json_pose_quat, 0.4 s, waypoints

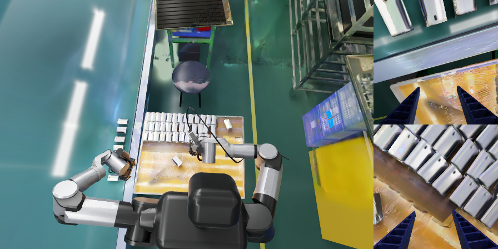R 375 11 84, 33 24 -91, 60 -80 1, 62. L 211 386 83, 0 0 -100, 96 -27 0, 62. Camera 68 48 1319, 34 2 -94, 4 -100 -1
{"right": {"position": [0.375, 0.011, 0.084], "rotation": [0.063, -0.927, -0.313, -0.197], "gripper": 0.062}, "left": {"position": [0.211, 0.386, 0.083], "rotation": [0.001, -0.797, -0.604, -0.001], "gripper": 0.062}}

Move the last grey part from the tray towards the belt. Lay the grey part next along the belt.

{"right": {"position": [0.387, -0.005, 0.084], "rotation": [0.065, -0.931, -0.302, -0.194], "gripper": 0.063}, "left": {"position": [0.219, 0.364, 0.084], "rotation": [0.000, -0.809, -0.587, 0.000]}}
